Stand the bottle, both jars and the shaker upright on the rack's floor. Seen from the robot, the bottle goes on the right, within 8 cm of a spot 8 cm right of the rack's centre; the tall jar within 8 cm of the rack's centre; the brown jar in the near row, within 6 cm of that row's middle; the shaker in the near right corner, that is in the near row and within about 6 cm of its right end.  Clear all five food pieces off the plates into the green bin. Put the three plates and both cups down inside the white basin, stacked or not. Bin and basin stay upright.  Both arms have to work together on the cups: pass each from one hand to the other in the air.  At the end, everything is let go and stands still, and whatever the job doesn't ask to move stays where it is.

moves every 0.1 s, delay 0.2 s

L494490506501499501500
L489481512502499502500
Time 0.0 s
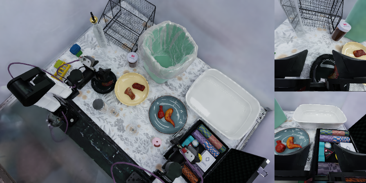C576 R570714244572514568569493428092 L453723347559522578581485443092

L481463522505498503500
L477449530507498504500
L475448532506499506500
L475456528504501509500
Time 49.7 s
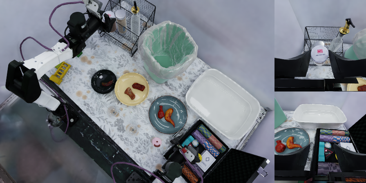C576 R570715244572514568569493428092 L467674392557513581581500442062

L499499498
L499498498
L499499499
L499499498
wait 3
L500503500
L500505500
L500505500
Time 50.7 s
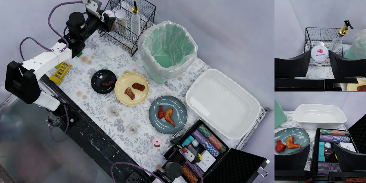C576 R570715244572514568569493428092 L467672391558512581581500442062

L501510500
L503515500
L503523500
L502530501
L502532502
L502529505
L505524509
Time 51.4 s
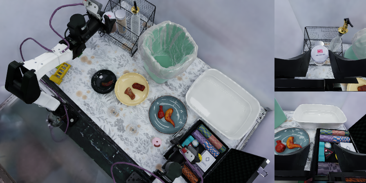C576 R570715244572514568569493428092 L467675390558512581581500442062

L507522511
L508522512
L509519513
L508519512
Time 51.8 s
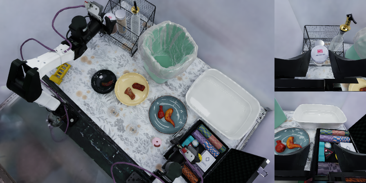C576 R570715244572514568569493428092 L468679392558513581581500442062

L506518510
L505522509
L504529507
L503540505
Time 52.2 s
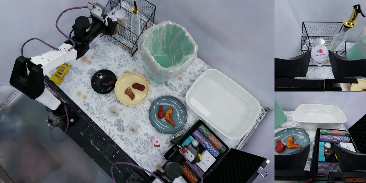C576 R570715244572514568569493428092 L469682393558513581581500442062

L502550503
L501546502
L501540502
L501531502
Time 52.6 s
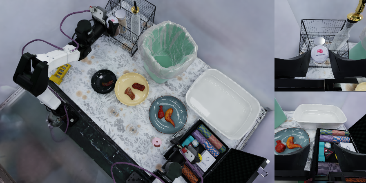C576 R570715244572514568569493428092 L470691394558513581581500442062

L501528502
L501530502
L500529501
L500528500
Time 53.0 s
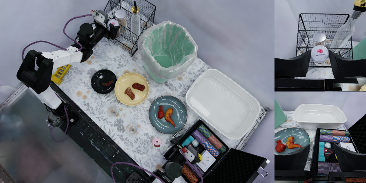C576 R570715244572514568569493428092 L470694394558512581581500442062

L500528500
L500526500
L500528500
L500529499497500501490
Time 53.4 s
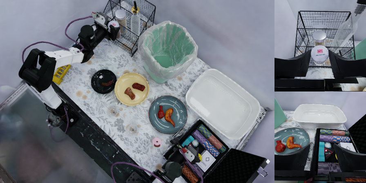C576 R570715244572514568569493428092 L470697395558511581581500442062

L500528499
L499526499
L499523499
L499521499
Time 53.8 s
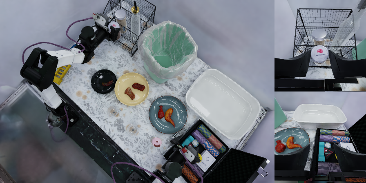C576 R570715244572514568569493428092 L470699395558511581581500442062

L499521499
L499521499
L499519499
L499513499
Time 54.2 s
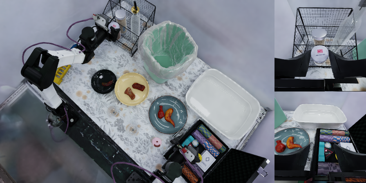C576 R570715244572514568569493428092 L470701395558511581581500442062

L500504500
L500498501
L500497501
hold
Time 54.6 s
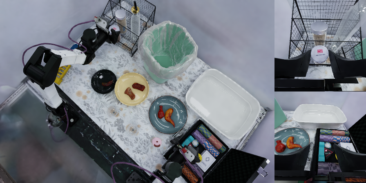C576 R570715244572514568569493428092 L470705394557514581581500442062

hold
hold
L500499500500500500515
L500499500500500500515
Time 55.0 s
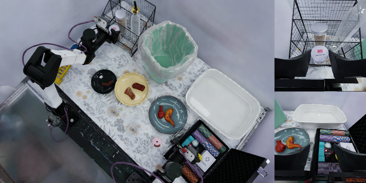C576 R570715244572514568569493428092 L470704394558513581581500442062

L500499500500500500514
L499503499
L499507499497500502500
L499507499497500502500
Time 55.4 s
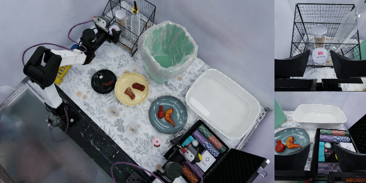C576 R570715244572514568569493428092 L470703395558510581581500442076

L499507499497500502500
L496502494497500502500
L493495490
L485487479
L478478470
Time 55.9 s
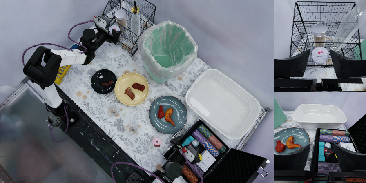C576 R570715244572514568569493428092 L470704394558513581581500442076

L478479470
L487484466500503501500
L495494461498507503500
L499504456496509505500
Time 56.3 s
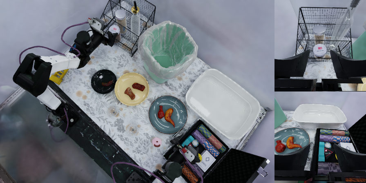C576 R570715244572514568569493428092 L465695386558510581581500442076

L509506452496512506500
L517506450497515507500
L521509449497516508500
L515512461497513508500
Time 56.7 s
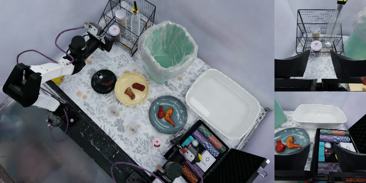C576 R570715244572514568569493428092 L466693374564513576577500436076

L514512461497513508500
L514512460497513508500
L517512452497515509500
L514510460498513508500
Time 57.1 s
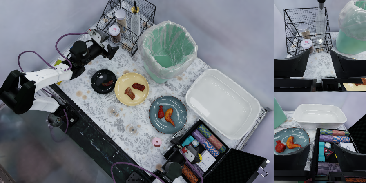C576 R570715244572514568569493428092 L471693364571517568569501428076

L513511461498513508500
L512513461498514509500
L516514453498516510500
L513512460499514508500
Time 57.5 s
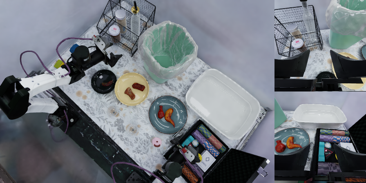C576 R570715244572514568569493428092 L477692353578521559560503420076

L512511461499514508500
L512511461498514508500
L516510454498516509500
L513507462499513507500
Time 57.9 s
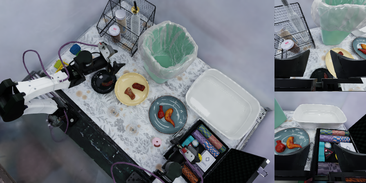C576 R570715244572514568569493428092 L482693342584526548549504413076

L514502463500514507500
L515498464500514506500
L520495458500516506500
L516495465501514504500
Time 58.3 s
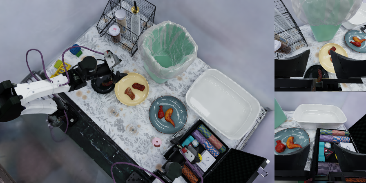C576 R570715244572514568569493428092 L486696330587533537537504407076

L515496465501514505500
L514498464500514505500
L519497456500517506500
L516498464500514505500
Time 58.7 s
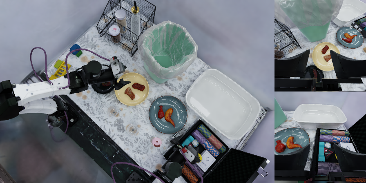C576 R570715244572514568569493428092 L492694319590536525525504403076

L515501465500514506500
L516507464499514508500
L519508457499517509500
L515507465500515507500
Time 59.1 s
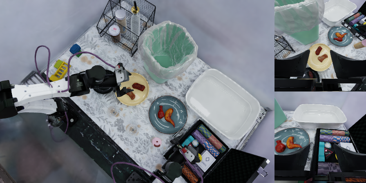C576 R570715244572514568569493428092 L497691308591538514513504401076

L514507465500514506500
L514507464500513506500
L519507456499514507500
L515506463500512506500
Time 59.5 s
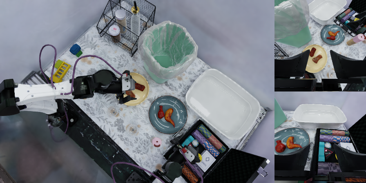C576 R570715244572514568569493428092 L502692298590543502500503400076

L514506465500511506500
L513507465500510506500
L517507458499510505500
L513507466500508505500
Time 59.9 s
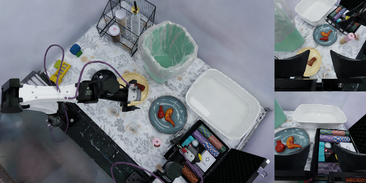C576 R570715244572514568569493428092 L507691286588546491489502401076

L512508467500506505500
L514507467500504504500
L517506460499505504500
L513508467499504504500
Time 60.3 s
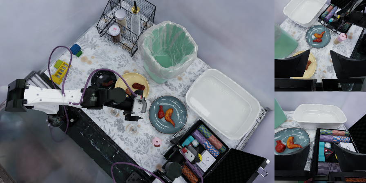C576 R570715244572514568569493428092 L511691275586548484481502402076

L513508469499503504500
L514508469500501504500
L517507461500502503500
L513508467500502503500
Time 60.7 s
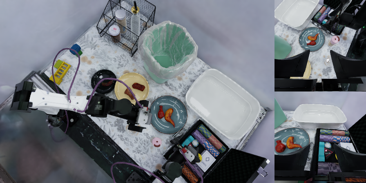C576 R570715244572514568569493428092 L516692264585549479476501403076

L512510469500501503500
L513510471500500503500
L516509467
L513509467500501503500
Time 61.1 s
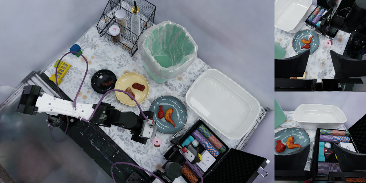C576 R570715244572514568569493428092 L520693253584550477473501404076

L510515477500501503500
L509519488
L509522494
L509519493
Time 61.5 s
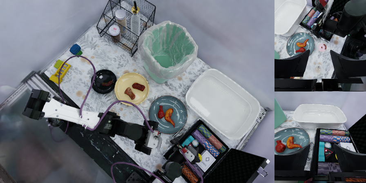C576 R570715244572514568569493428092 L523695244582551474470500405076

L509515491
L509510491
L509509491
L509510492
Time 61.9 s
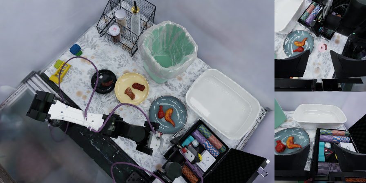C576 R570715244572514568569493428092 L524700243581553475471499404076

L509511492
L508509493
L506507494
L505504495
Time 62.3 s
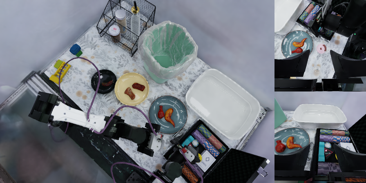C576 R570715244572514568569493428092 L525702242581553475471499404076

L505503496
L504504496
L504504496
L504504497
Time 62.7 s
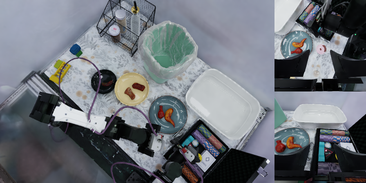C576 R570715244572514568569493428092 L526702241581552475471499404076

L502503498
hold
L501498500
L501498500
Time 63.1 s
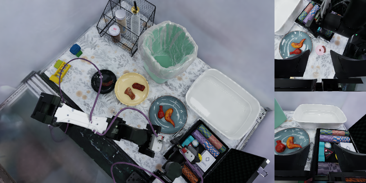C576 R570715244572514568569493428092 L526703241581553475471500404076

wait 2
L502502498
L505504496
L507511495
L509517495
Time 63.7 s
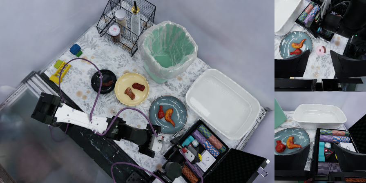C576 R570715244572514568569493428092 L527703240582552475471500404076

L508522497
L507524498
L505520499
L503519499
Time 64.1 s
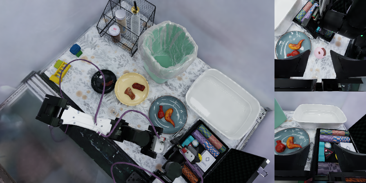C576 R570715244572514568569493428092 L529709239581552475471500404076

L499517500
L497516501
L495515501
L495514501
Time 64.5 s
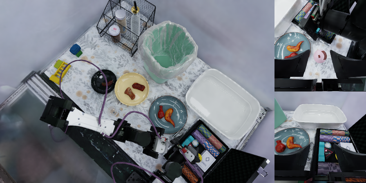C576 R570715244572514568569493428092 L532711238583550475471500404076

L494513502
L493514502
L493514502501501503500
L493514502501501503500
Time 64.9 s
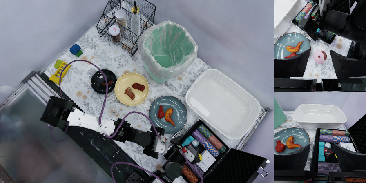C576 R570715244572514568569493428092 L532711238583549475471500404076

L494512502501501503460
L497507501501500502460
L499503501500500500463
L499502501500500500484
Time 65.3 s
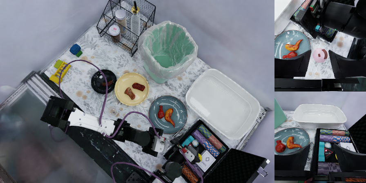C576 R570715244572514568569493428092 L530714239582551475471500404044

L499502501500500500484
L499502501500500501484
L499492501
L499481501
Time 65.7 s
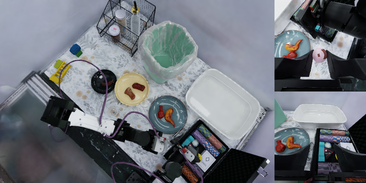C576 R570715244572514568569493428092 L531714239582551475471500404044

L494465506500497501490
L490449511500495501490
L477438525500487500490
L467427538499480497490
L476431532498482493490
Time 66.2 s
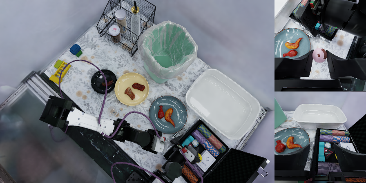C576 R570715244572514568569493428092 L527713241579557478473500404044

L477438533498482492490
L479452532498482495490
L474463537499481498490
L478467530499484498490
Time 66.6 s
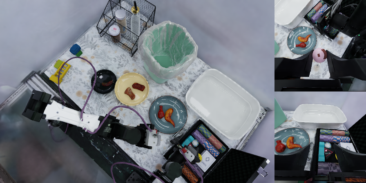C576 R570715244572514568569493428092 L520698248584554490488500401044

L478460532499484495490
L478457536499482494490
L474456542499480495490
L480460536499483495490
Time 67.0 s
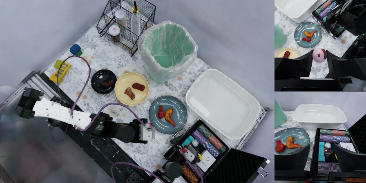C576 R570715244572514568569493428092 L513694255583556501500501400044

L480462540499482495490
L479465542499482495490
L476465548499480495490
L480467541500483495490
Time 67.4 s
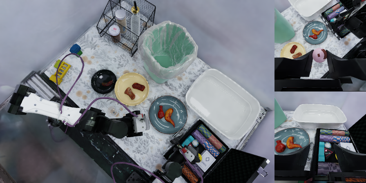C576 R570715244572514568569493428092 L507689263582556512514501401044

L480467542500483495490
L480471544500482495490
L478471550500481496490
L482471543500483495490
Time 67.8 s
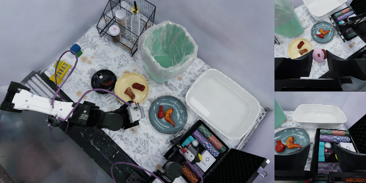C576 R570715244572514568569493428092 L502685273580556523527501404044

L482471543500484494490
L483473544500484494490
L482472551500482494490
L484473543501485495490
